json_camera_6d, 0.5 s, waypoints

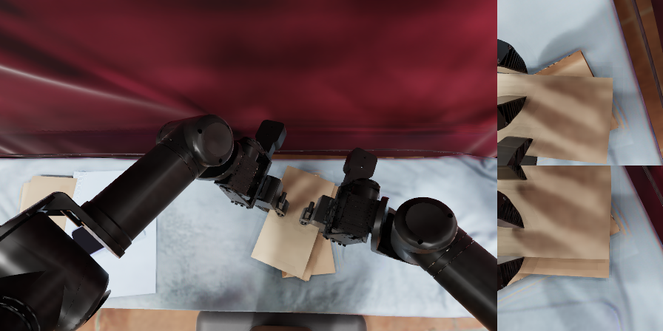R 148 130 747, -13 26 96, 91 41 1, 32. L 59 98 762, 31 42 85, 87 24 -44, 26. Camera 797, -4 -33 -94
{"right": {"position": [0.148, 0.130, 0.747], "rotation": [0.389, -0.875, 0.288, 0.912, 0.409, 0.012], "gripper": 0.032}, "left": {"position": [0.059, 0.098, 0.762], "rotation": [0.388, -0.874, 0.292, 0.867, 0.238, -0.439], "gripper": 0.026}}

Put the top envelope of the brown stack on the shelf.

{"right": {"position": [0.107, 0.129, 0.746], "rotation": [0.347, -0.890, 0.297, 0.919, 0.385, 0.079], "gripper": 0.030}, "left": {"position": [0.023, 0.104, 0.760], "rotation": [0.346, -0.888, 0.303, 0.879, 0.194, -0.435], "gripper": 0.025}}
